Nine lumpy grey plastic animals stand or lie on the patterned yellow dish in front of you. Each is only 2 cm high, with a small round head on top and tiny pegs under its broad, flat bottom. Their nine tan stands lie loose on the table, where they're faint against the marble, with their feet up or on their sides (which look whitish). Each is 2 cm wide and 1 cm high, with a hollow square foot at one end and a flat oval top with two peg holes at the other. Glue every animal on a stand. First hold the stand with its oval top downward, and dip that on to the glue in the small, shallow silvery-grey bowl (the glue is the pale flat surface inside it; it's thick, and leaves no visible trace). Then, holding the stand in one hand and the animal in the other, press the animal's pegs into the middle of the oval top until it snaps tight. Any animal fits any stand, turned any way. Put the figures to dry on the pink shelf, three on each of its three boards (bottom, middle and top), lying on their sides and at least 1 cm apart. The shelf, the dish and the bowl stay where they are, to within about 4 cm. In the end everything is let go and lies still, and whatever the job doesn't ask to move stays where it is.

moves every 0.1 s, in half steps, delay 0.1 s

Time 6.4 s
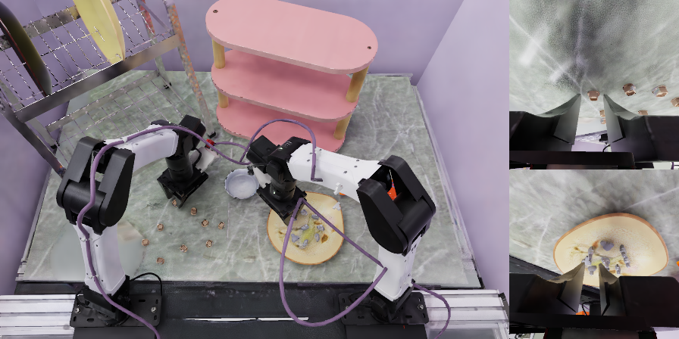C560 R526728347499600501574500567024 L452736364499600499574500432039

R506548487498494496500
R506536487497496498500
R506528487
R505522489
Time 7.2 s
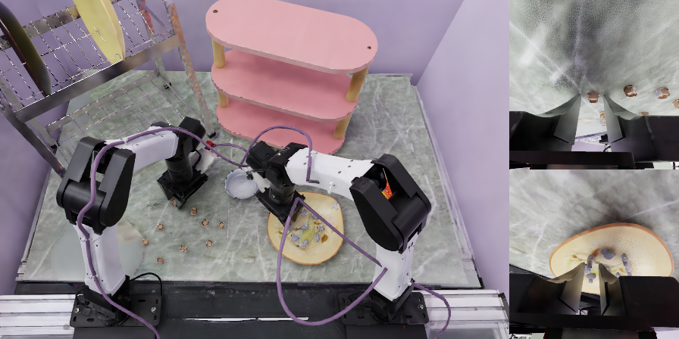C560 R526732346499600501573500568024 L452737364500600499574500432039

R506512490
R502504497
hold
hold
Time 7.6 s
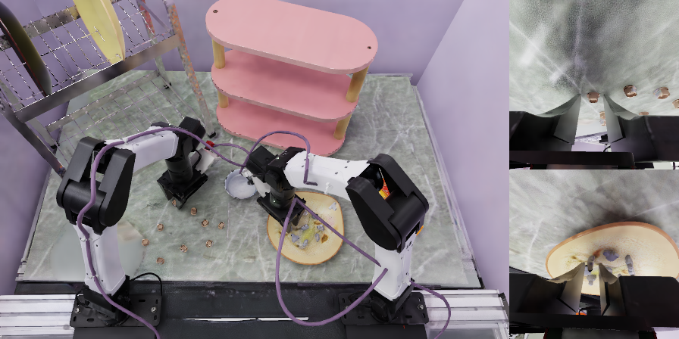C560 R527734345501600499572500569024 L452737364500600499574500432039

hold
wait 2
R500498500500500500482 L501498498500500500470
R500498500500500500482 L500498500500500500470
R500498500500500500487 L502498501500500500478
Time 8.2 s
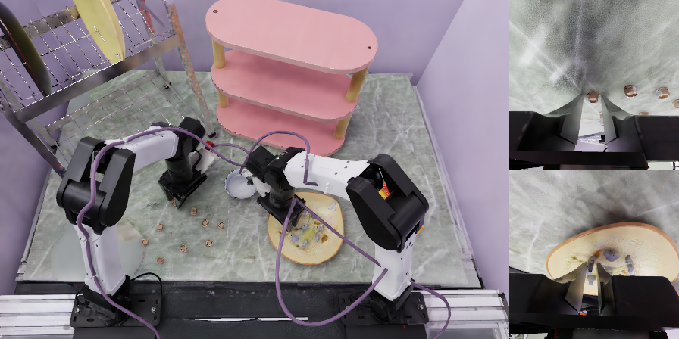C560 R527734345501600499572500569013 L452737364499600499574500432024

L503498499498500499493
L502498501500500500493
L502498501500500500493
hold
hold
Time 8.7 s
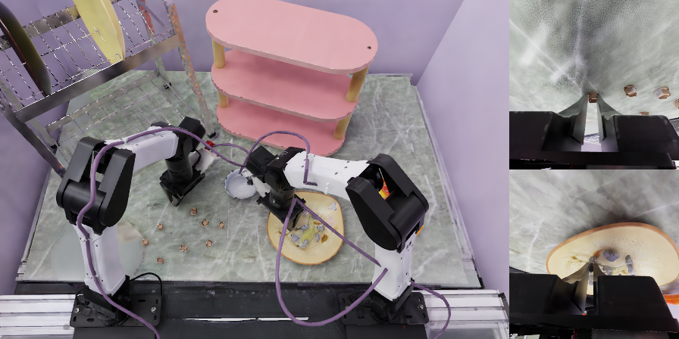C560 R527734345501600499572500569008 L452737364499600500574500432015

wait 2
R503474495497500501500
R505450489494500499500 L502498501501500498505
R512420488486500515500 L500474496497500501500
R514392492482500534500 L497450489495500501500
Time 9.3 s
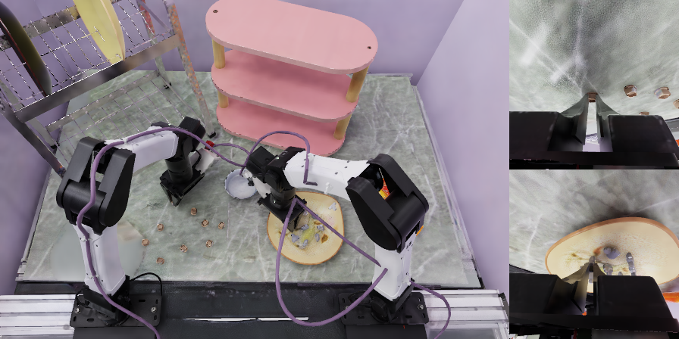C560 R528733343503600497572500570008 L452737364499600499574500432013

R538376500475508560500 L527434498495512501500
R562372505469514575500 L554428507497524501500
R581380505465520581500 L604444521497546501500
R587392495462518582500 L636468527495562501500
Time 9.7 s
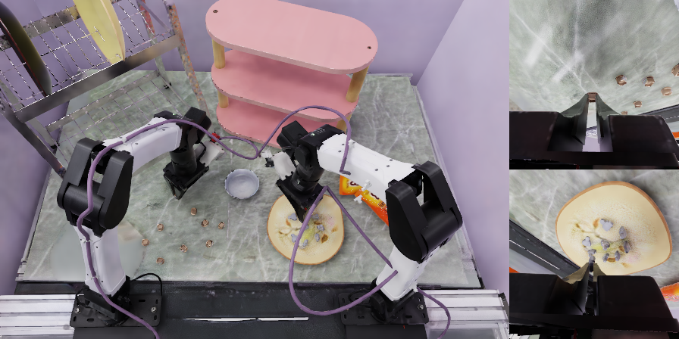C560 R535717345478597488573525563008 L457727366500600500569501428013

R576408490464516574500 L654496528490570505500
R565414497470514568500 L655518526485572510500
R545428504481512554500 L636528527488562509500
R531446507485510544500 L620530533492552505500
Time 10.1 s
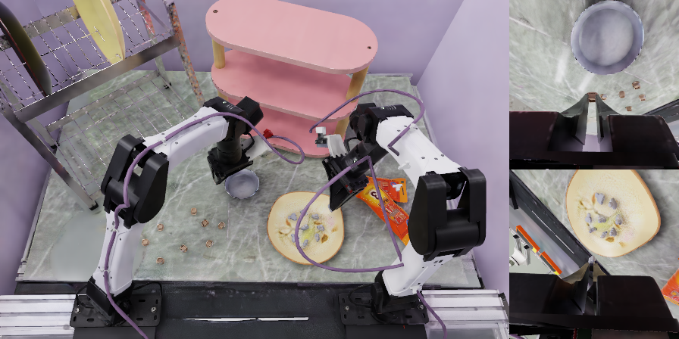C560 R551706347447583480569555546008 L485722373501600503540502408013

R517462503487506532500 L569548521493534503500
R509468505492506525500 L533564511493520503500
R501474505496504518500 L499572495491510506500
R498478503498506515500 L493572496492504505500
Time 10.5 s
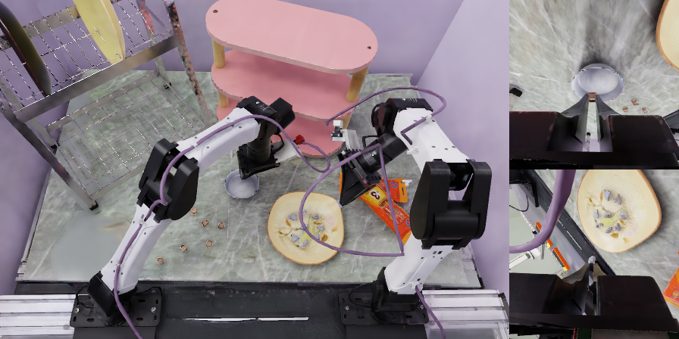C560 R555703348437575477563566542008 L499726377502600503523502403013

R495480504497504512500 L495568497492502505500
R497482505498506511500 L497564501493502503500
R497484505497506510500 L499554502
R498484508498506508500 L497546501
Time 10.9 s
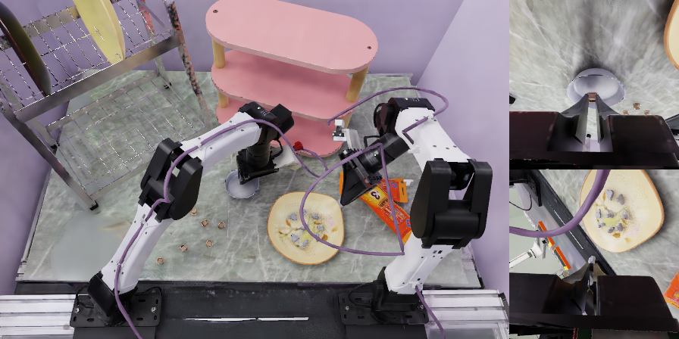C560 R555702347436573477561567541008 L498731377500600501522501402013

R497486505498504508500 L498538499
R498492503499502506500 L498536499
R498496499 L497536498
L497534498
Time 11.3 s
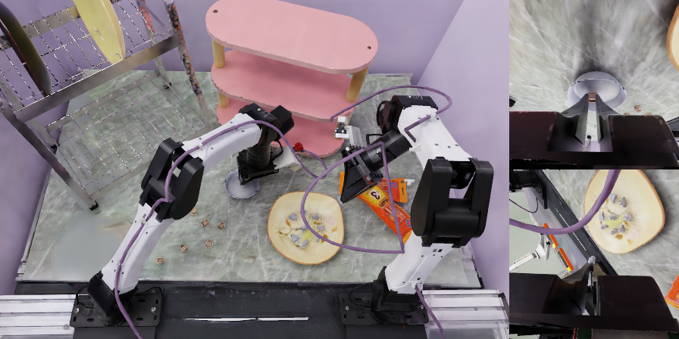C560 R555700348433571478560570540008 L498732377500600501522501402013

L497524498
L498514499
L498514499
L499514497
L499512497
L500512496
L499512497
L500512496
L500512496
L502512497
L500512496
R475502515500506512500 L500486496
R452502529500514523500 L500460496
R417506548514522542500 L515436495501500479500
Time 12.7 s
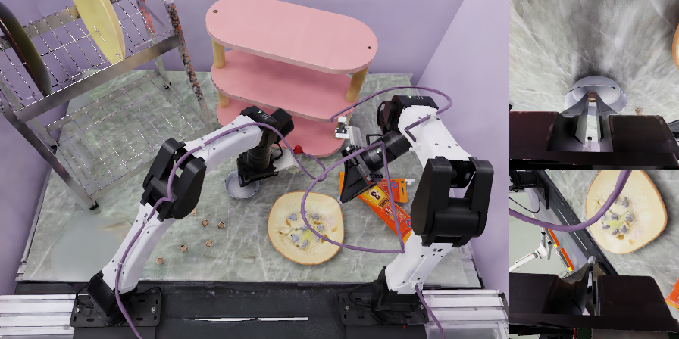C560 R554700349431569478559571539008 L498734377499600500521500402013

R394510562528532554500 L531412495507502458500
R376506546535528566500 L539390493511498425500
R369490538541524572500 L548364494513494398500
R375472525534514572500 L544346505524490384500
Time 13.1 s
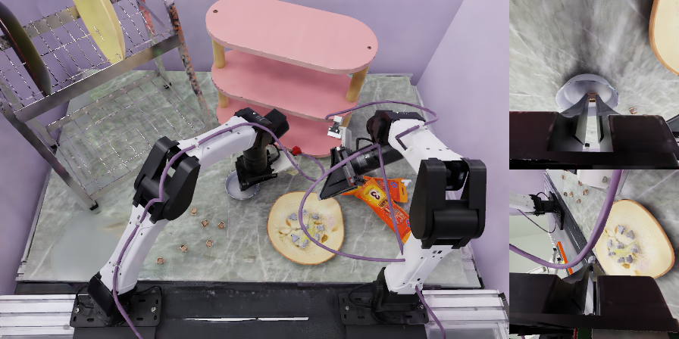C560 R542705353416554492548580536008 L498733372512599495520493402013

R382464510522504572500 L544336520535486376500
R394462497500496566500 L537346508540486377500
R404464484484490558500 L534356495539486378500
R414458483465488549500 L526358481539494378500
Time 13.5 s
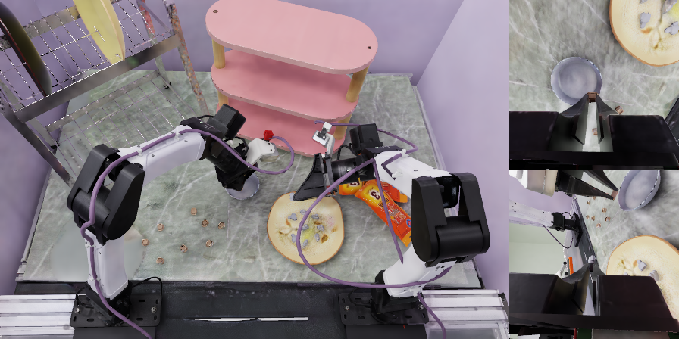C560 R527706353405530499527589538008 L496722367556583504524488404013

R422458483453488542500 L520350475543500379500
R434462490446488535500 L513340468550510383500
R440462494443488528500 L506332459559520388500
R444462499451492526500 L506336459562522402500
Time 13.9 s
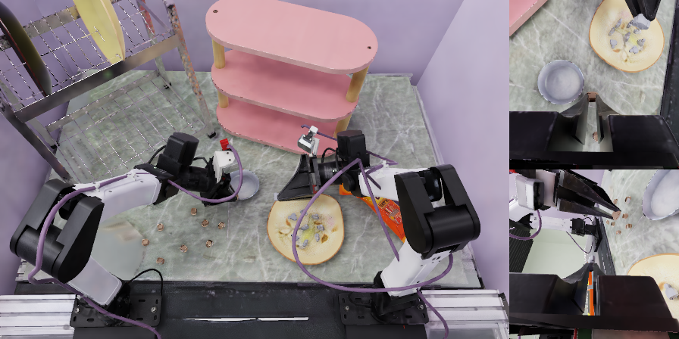C560 R518704352401513493512597521008 L493716357587547514523486404013

R447462503461496525500 L503346460564522415500
R442474495472496518500 L515376467548516433500
R439484489482498515500 L525402475534510448500
R447486484491500511500 L531430491519506465500
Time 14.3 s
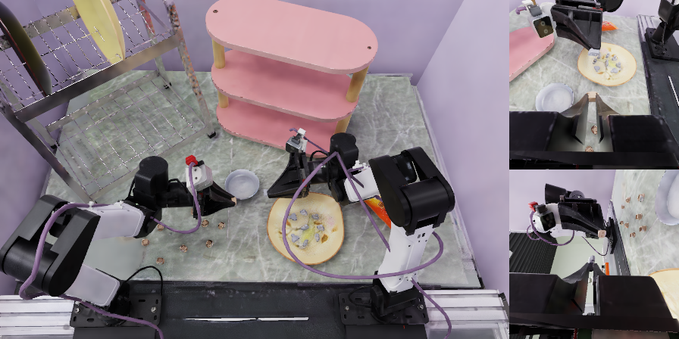C560 R511704354401504489504600501008 L493706350598512513513496401013

R459478491502504508500 L529454502508502479500
R477474500508508507500 L525454506508500486500
R485480502508508507500 L516456508508498491500
R489484503506506506500 L511456513508496491500
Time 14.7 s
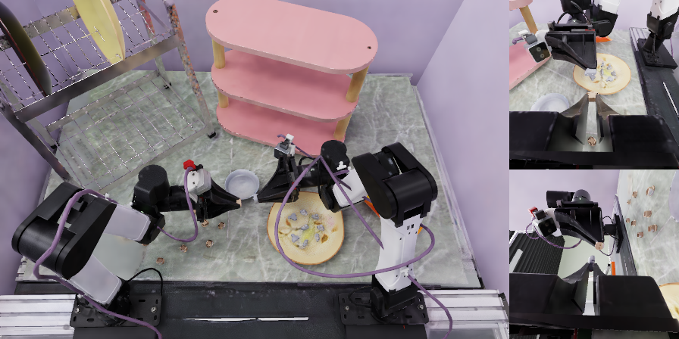C560 R506704351401502486502600496008 L495705348599505510510496401013

R489486503507506504500 L508458514507494492500
R490488501507506504500 L508458514507494492500
R490490501507506504500 L508460514507494492500
R491490499507504504500 L508460514510496492500
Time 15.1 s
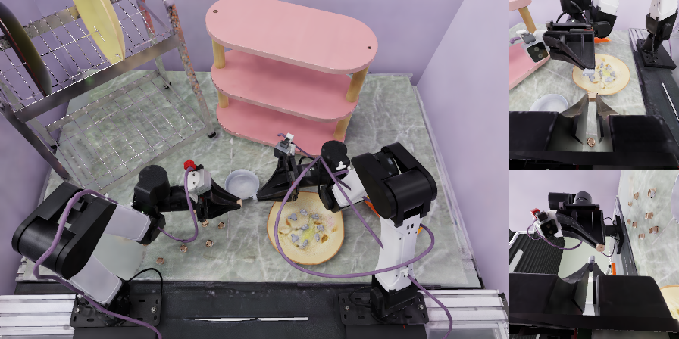C560 R506703352401501487501600497008 L496705348599504510510496401013

R494492499505504503500 L506462513509496494500
R498496499 L504472512508496495500
L501486505
hold
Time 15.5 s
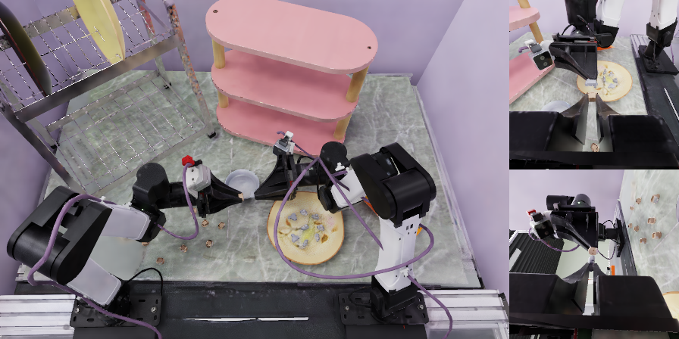C560 R504702352401500489500600500008 L497700349599501512512499401013

L500506500
L500506500
L500506500
L500506500
